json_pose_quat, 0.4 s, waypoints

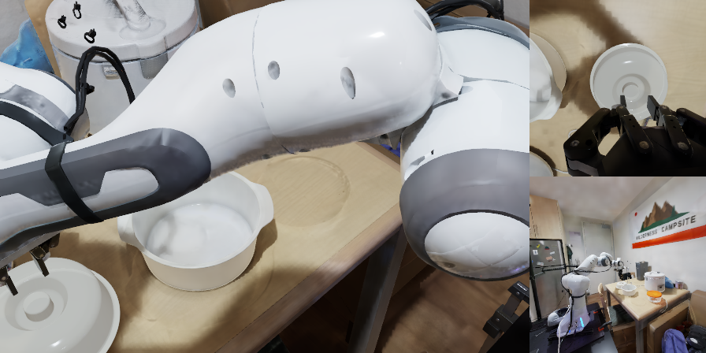R 639 447 138, 0 0 -100, 0 100 0, 39. Camera 121 508 758, 51 -47 -72, -68 -73 0
{"arm": {"position": [0.639, 0.447, 0.138], "rotation": [0.002, -0.001, 1.000, 0.002], "gripper": 0.039}}

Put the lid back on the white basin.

{"arm": {"position": [0.651, 0.457, 0.116], "rotation": [0.004, 0.003, 1.000, -0.004], "gripper": 0.052}}
